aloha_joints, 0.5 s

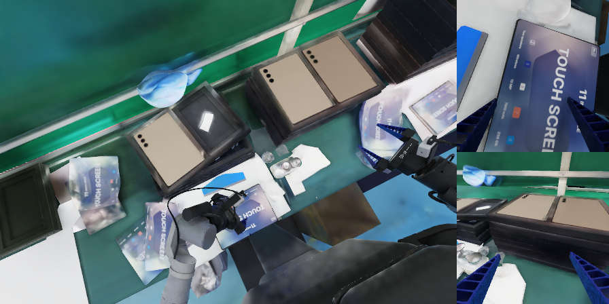R joints 53 -42 -30 -111 30 -44 -12, 244 -424 243, 91 34 -26, 35 -94 0, 103. L joints -5 34 -28 -116 54 77 126, 206 67 32, -5 -56 -83, -95 -24 22, 103. Camera 267 81 866, 19 -9 -98, -42 -91 0
[-0.094, 0.589, -0.484, -2.019, 0.940, 1.341, 2.208, 1.00, 0.920, -0.735, -0.528, -1.942, 0.531, -0.760, -0.217, 1.00]

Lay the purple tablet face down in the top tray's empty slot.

[0.069, 0.648, -0.495, -2.154, 0.898, 1.299, 2.207, 1.00, 0.920, -0.735, -0.528, -1.942, 0.531, -0.760, -0.217, 1.00]
